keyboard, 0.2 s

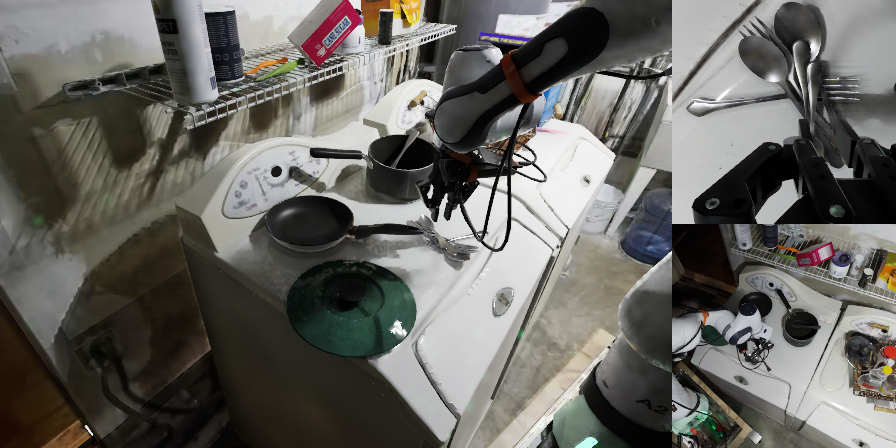R 239 479 705, 2 100 1, -98 2 -20, 27. Camera 548, 1 58 81, 100 -2 0

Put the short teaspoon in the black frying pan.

> f1 s1 x1
